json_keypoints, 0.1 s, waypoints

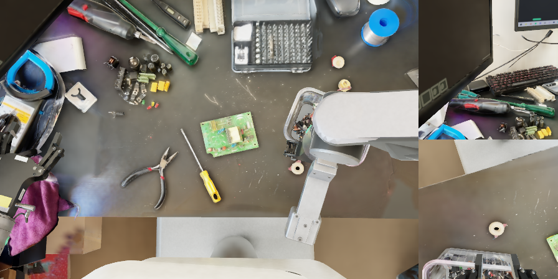R 232 -130 79, -1 -1 -100, 29 96 -1, 33. L 261 332 155, 93 -24 -27, -25 -97 -1, 70. Camera 152 -4 855, 15 6 -99, 1 -100 -6
{"right": {"points": [233.4, -128.7, 198.6, 224.1, -155.0, 78.9, 239.8, -104.0, 78.3]}, "left": {"points": [149.3, 360.4, 186.9, 249.9, 287.9, 154.2, 272.7, 375.3, 155.5]}}

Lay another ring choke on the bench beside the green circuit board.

{"right": {"points": [302.2, -153.7, 208.6, 290.4, -177.9, 88.6, 313.9, -129.9, 88.5]}}
